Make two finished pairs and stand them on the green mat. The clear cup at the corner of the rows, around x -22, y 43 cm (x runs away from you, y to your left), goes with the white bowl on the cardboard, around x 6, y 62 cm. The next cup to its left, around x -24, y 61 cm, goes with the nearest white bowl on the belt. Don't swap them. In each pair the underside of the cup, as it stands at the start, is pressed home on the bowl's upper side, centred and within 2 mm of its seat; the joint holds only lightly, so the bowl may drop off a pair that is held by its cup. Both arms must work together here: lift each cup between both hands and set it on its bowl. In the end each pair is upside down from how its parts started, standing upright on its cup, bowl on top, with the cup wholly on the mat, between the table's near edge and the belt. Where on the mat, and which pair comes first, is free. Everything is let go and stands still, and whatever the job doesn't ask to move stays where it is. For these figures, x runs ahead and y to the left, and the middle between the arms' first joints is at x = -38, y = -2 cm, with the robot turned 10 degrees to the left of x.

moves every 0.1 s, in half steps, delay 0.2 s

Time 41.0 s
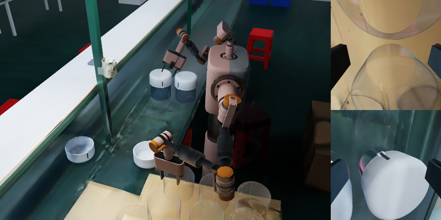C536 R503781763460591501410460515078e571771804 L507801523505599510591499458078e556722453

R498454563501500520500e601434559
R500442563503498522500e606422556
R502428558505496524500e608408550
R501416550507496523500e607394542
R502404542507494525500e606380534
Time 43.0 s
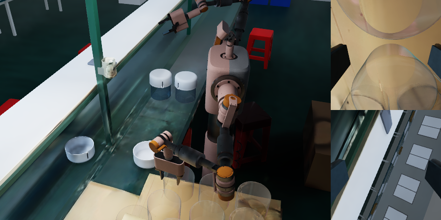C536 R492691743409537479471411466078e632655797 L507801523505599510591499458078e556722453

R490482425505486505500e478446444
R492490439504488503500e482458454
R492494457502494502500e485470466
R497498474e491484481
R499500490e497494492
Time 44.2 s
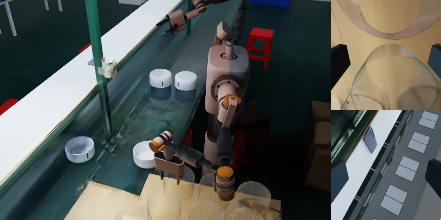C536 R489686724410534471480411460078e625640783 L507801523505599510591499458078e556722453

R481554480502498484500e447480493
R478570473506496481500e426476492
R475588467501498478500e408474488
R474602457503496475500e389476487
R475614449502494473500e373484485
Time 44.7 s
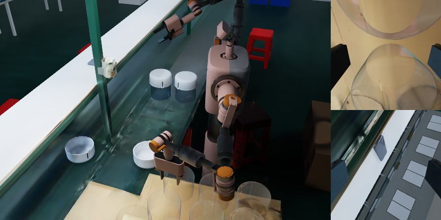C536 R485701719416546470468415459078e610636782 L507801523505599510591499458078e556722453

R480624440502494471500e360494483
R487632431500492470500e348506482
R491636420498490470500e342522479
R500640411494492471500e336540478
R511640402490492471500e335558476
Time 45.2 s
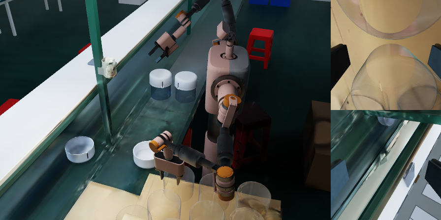C536 R480732703432565466449425458078e576637777 L507801523505599510591499458078e556722453

R522634392486490472500e341576475
R531628385484492470500e349592474
R540620378480494470500e359608471
R547608373474496471500e371620469
R555592369472496473500e387628469
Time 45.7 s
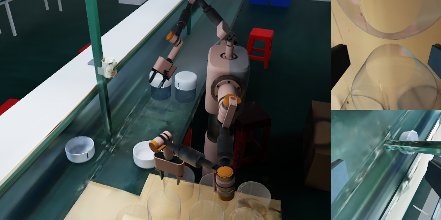C536 R485765677452574453433435465078e538655771 L507801523505599510591499458078e556722453

R557576371470498474500e405632468
R560562375470502474500e421632466
R557548385470504474500e437628468
R554532394470504476500e452620470
R546522407473506477500e466608472
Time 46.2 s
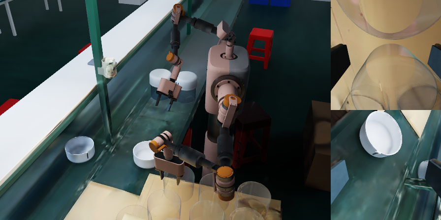C536 R497782648467570436419444481078e516683764 L507801523505599510591499458078e556722453

R538514422477506481500e476594475
R530508437482506484500e485576480
R522502455486504488500e490556485
R515500474493502493500e495532491
R505500489e497514496
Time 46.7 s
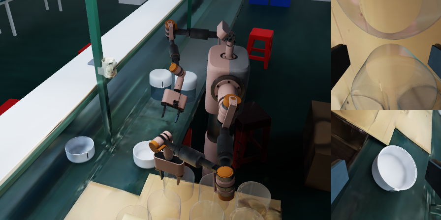C536 R507786627475560424410458496078e508707758 L507801523505599510591499458078e556722453

hold
hold
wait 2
R501504496498500500500e500514502
R505512479494500497500e497540496
R511522458487502492500e498572486
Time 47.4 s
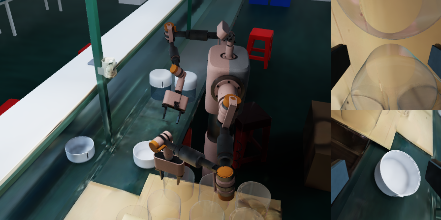C536 R508786626475559423409459497078e508712757 L507801523505599510591499458078e556722453

R516532439480502489500e501602478
R526542426478502485500e510628470
R533550417475506481500e523648465
R539554412473508479500e539660458
R545556413473508479500e556662454
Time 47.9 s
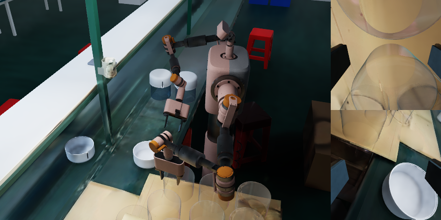C536 R512795610478548415405469506078e511738751 L507801523505599510591499458078e556722453

R547558417475510477500e572654452
R552558424479512477500e584644450
R553556432481512478500e591626453
R553548442483512480500e589604458
R548542453488510483500e582582463
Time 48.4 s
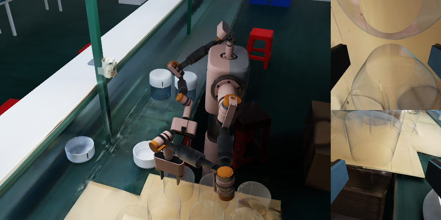C536 R522808592478534409403487519078e524771741 L507801523505599510591499458078e556722453

R538532467492506487500e565558471
R524520481497504492500e540534482
R509508493e517514492
hold
hold
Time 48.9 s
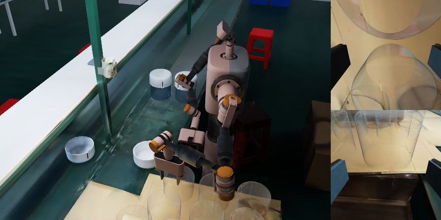C536 R531816583476530408403500526078e540788734 L507801523505599510591499458078e556722453

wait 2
L502506498
L504514497
L507520495500498500500
L511526492
L509520495
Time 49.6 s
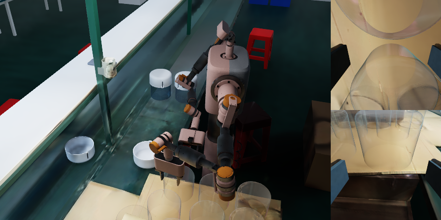C536 R531816583475530408403500526078e541788734 L508803523505599509591500458078e557722453

L506522497502498500500
L504526499
L504522497
Re510508501 L502524498
Re510508503 L502528500
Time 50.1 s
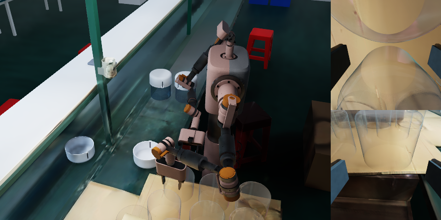C536 R531816583475530408403500526078e541788734 L510809522505599510591500459078e559723453

L502522500
L502522500
L500526500
L502522500
L503512504
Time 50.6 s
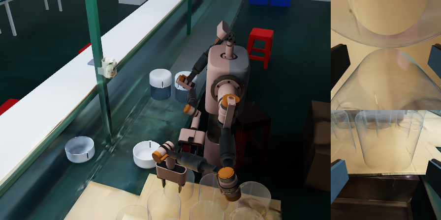C536 R531815582475529408403500526078e542789734 L510815522504599511591500459078e558723453

L505504507
L505498509
L503496510
R499502496 L508496511511496494500
R497506492 L512498513525494489500
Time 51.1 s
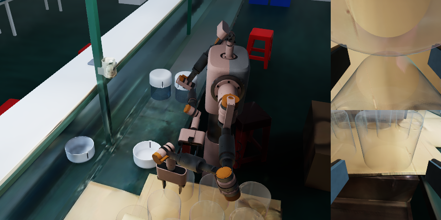C536 R531815582475529408403499526078e542789733 L510817523505599510592500460078e558723453

R496510486 L512500515531490488500
R496512482e512508486 L512502517531488488500
R496512482e514508484 L517502520529488488500
R496510484 L517504522527488488500e518486498
R498506488 L512504517517492492500e508484499
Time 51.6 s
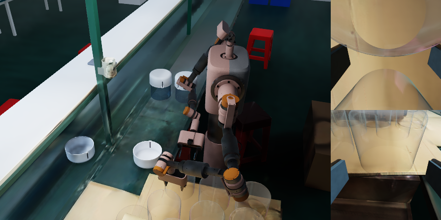C536 R530818580475530408403499526078e543790731 L513816528513593535594501465078e564723452

R496504486 L517504518517494492500
R496504482 L517502522525494491500
R496502486 L512502517519492493500
R496500486 L514504516519492493500
R496500482 L515502522523494493500
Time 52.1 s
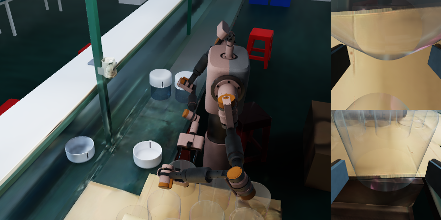C536 R529820576475530408403499526078e544790728 L516817533516585551595500469078e567721452

R498500486 L512502517519492491500
R499496490 L509500509507496495500
R499494490 L507498507
R499494492 L505496509
R499494496 L507494509
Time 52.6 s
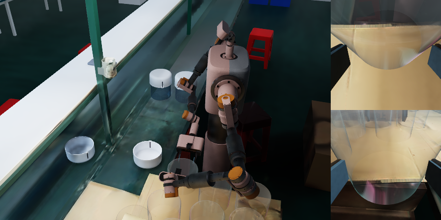C536 R528819573475530408403500526078e544790725 L519817536517577562597500474078e568721452

R499492496e508506499 L508492511
R499492496e510506499 L508492513
R497490496 L506490511
R497488496 L505488509
R498476498 L505480509
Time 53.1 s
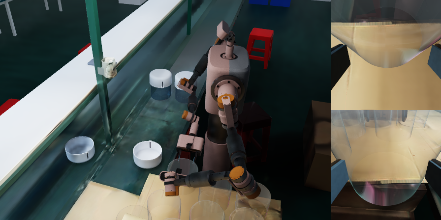C536 R528819573475531408403499526078e544790724 L519817536516578560597501474078e569720452

R498468498 L505474509
R499470496 L505476509
R499468496 L505474509
R497464496 L507470509
R497462496 L505468507
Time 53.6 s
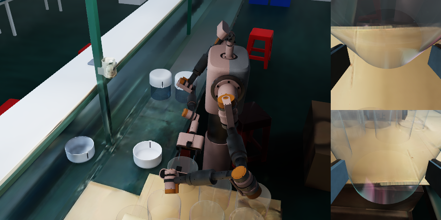C536 R528816573475532409403499526078e543789724 L519813537515578561597501474078e571720452

R497462496e500498498 L505466507
R497460496e500500498 L505466507
R497460496 L505466509
R497470496 L505474509e504488499
R497482496 L505486509e500488500
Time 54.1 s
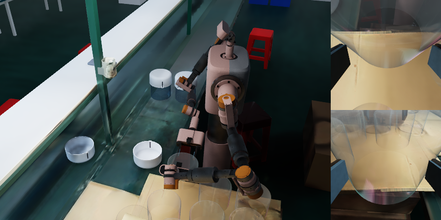C536 R528808573475532409403499526078e541788724 L519805537515578561597501474078e574719452

R499488496 L507494509
R499490496 L507494507
R497492496 L507494509
R497492496 L505494509
R499492496 L505494509
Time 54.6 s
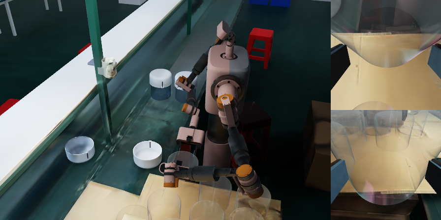C536 R528807573475532408403499526078e540787725 L519804537515578560597501474078e574718452

R499492496 L507494509
R497490496 L505494509
R497490496 L505494509
R497492496 L505494509
R499492496 L507494509
R499490496 L507494509
R497492496 L505494509
R492484503 L500486514
R489474508 L497478521
R485470512 L493474525
R483472512 L491474525
R482472513 L491474525
R485474510 L493476523
R485474510e495496509 L491476525506502497500
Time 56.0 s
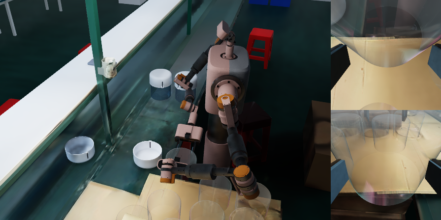C536 R525802577475532408403499526078e537784727 L516800540515578560597501474078e571719452

R483474512500502498500e495496509 L489476526506502497500
R480474515 L488476528506502497500
R483476512500502500500 L491478525506502497500
R483478512500504500500 L491480525506502497500
R483478512502504500500 L490480528506504497500
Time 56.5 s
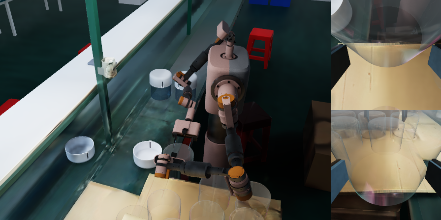C536 R522797580475533409404499527078e534782730 L512796544516577562596501473078e566721452

R482478515 L486480530506504497500
R482480513500502500500 L488482528506502497500
R482482513502504500500 L488482528508504497500
R482484515502504498500 L488484530508504497500
R482484517502504498500 L486484530508504497500
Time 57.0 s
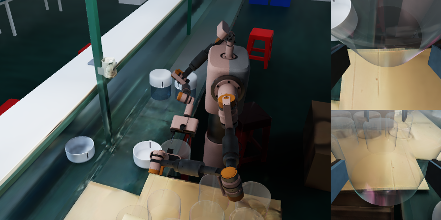C536 R519794584473535410404499529078e532780733 L508794548518576563596501471078e560722453

R484486514 L488484528508504497500
R482488513502504500500 L488488530507504495500
R480492515504504499500 L486490530507504495500
R482490517504504497500 L486490532510504497500
R484490514e499500506 L488490530508504497500
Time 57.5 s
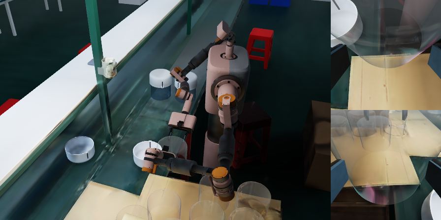C536 R515792588471539413405500532079e530778735 L503792552521573565595501468078e552724454

R482490515502504500500e501500506 L488490528507504495500
R480492515504506497500 L486490530507504495500
R482492515 L486492530508504497500
R482492515502504500500 L488492528508504497500
R482494515502504500500 L488492528507504495500e471516512
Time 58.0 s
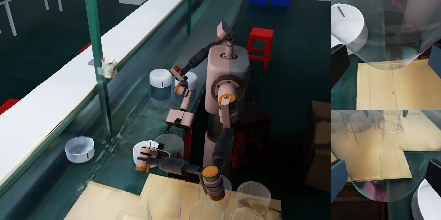C536 R511792593469543415406500535079e528776737 L498792557524571567594501465078e544725457

R482492515502504498500 L486492530507504495500e470518514
R480492517504504497500 L486492532507504495500
R482494513 L490492528508504497500
R482494513502504500500 L488492528508504497500
R480494515 L486494528507504495500
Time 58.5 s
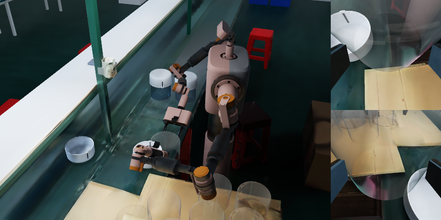C536 R507792598467547418407500537079e526774740 L493792562527568568593501463078e536728460

R480492515502504500500 L486494530505504495500
R482492515 L490492528506504497500
R482492515502504500500 L490492528505504495500
R480494515 L488492530505504495500
R480494515502504500500 L486494530505504495500
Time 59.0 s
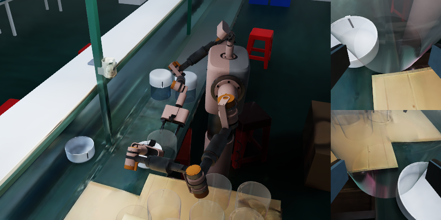C536 R503792602465550421408500540079e525772742 L488792567530565570592501460079e529730464

R480494515 L488494528507502495500
R482492513500502500500 L488492528505502495500
R480494515500502500500 L488492528505502495500
R478494517502502500500 L486494530506504497500
R480494515 L490494528506502497500
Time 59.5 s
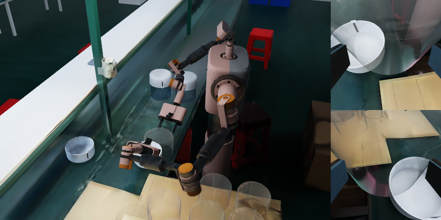C536 R499792607464552423409500542079e523769746 L483793573533563571591501458079e522732468

R480492513500502500500 L490494528505502495500
R480494515500504500500 L488494528505502495500
R478494515 L486494530504504497500
R480494513500502500500 L490492528
R480494515 L488492528503502496500
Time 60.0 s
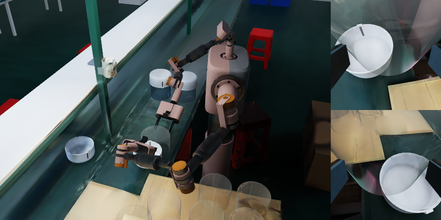C536 R495793612463555425410499544079e522767749 L478794578534561572590501456079e516733473

R478492515 L488492528505502495500
R478494517500502500500 L488494528
R480494515 L488494528
R482494513 L489494526
R481494511 L491492523
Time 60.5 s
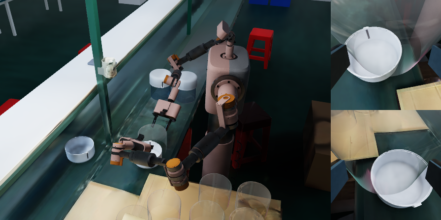C536 R490793616462556426411499545079e521764753 L474794582535560572589501455079e511734478

R483494510 L493492523
R485494508 L495494521
R487494508 L497492521
R487492506 L496492519
R488492504 L498492516
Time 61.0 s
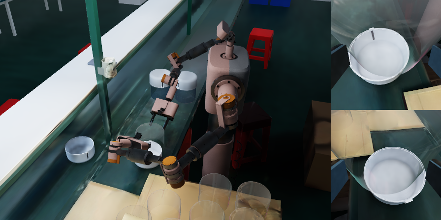C536 R487793619462556426411499545079e521763756 L471794585535560572589501455079e507734481

R490492503 L498492516
R490494503 L498492516
R490492501 L500492516
R492492501 L500492514
R492492501 L500492514
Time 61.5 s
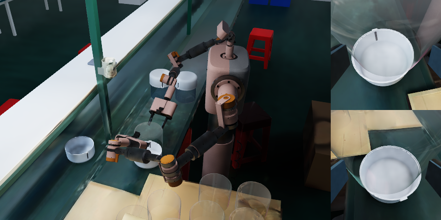C536 R485793622462556426411499545079e521762758 L469794588535560572589501455079e505735483

R492492501 L502492514
R492492499 L502492512
R494492499 L502492512
R494492499 L502492512
R494492499 L504492512
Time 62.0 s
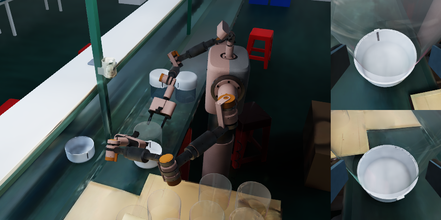C536 R484793623462556426411499545079e521761759 L467794589535560572589501455079e504735484

R494492499 L502492512
R494492499 L502492512
R494492499 L502492512
R494492499 L504492512
R494492499 L504492512
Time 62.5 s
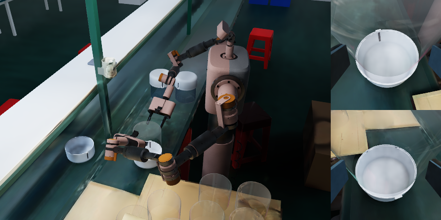C536 R483793624462556426411499545079e521761760 L467794590536560572589501455079e503735486

R494492499 L502492512
R494492499 L502492514
R494492499 L504492512
R496492497 L505492509
R497492496 L505492509
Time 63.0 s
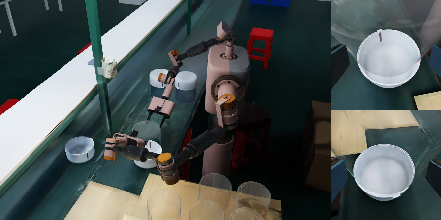C536 R482794625462556426411499545079e521760761 L466794591535560572589501455079e503735486

R497492496 L505492509
R497492496 L507492509
R497492494 L507492507
R497492494 L505492507
R497492494 L507492509
R497492494 L507492509
R497492496 L505492507
R499492494 L507492507
R499492494 L507492509
R497492494 L507492509
R497492496 L507492507
R501498492 L508494503
R504506487 L512496500
R502504488 L512496502
R501506492 L509502505
R499508494 L507506507
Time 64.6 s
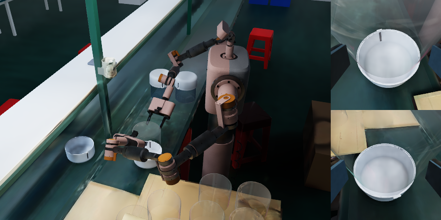C536 R483795624462556426411499545079e522761761 L466795590535560572589501455079e503735486

R497508494 L507508507
R497506494 L507508507
R497500494 L507502509
R499500494 L505502509
R497502494 L505502507
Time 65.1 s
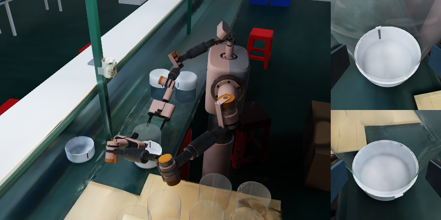C536 R483799624462556426411499545079e523763760 L466798590535560572589501455079e503736486

R499502494 L507504507
R499498494 L507500507
R497498496 L507500507
R497498494 L507500507
R497500494 L507500509
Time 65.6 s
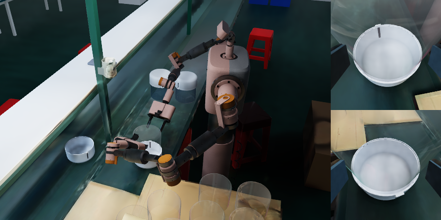C536 R483801624462556426411499545079e523764760 L466800590535560572589501455079e503737486

R497498494 L505500509
R499496494 L505500507
R499496494 L507498507
R497496496 L507498507
R497496496 L507498507
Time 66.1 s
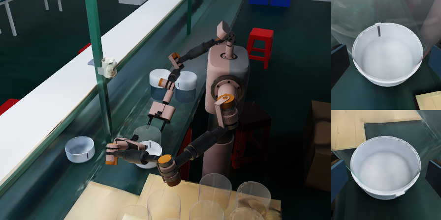C536 R483802624462556427411499545079e524765760 L466801590535560572589501455079e503738487

R497498494 L507498509
R497498494 L505500507
R497498494 L505500507
R499498494 L507500509
R499498494 L507500507
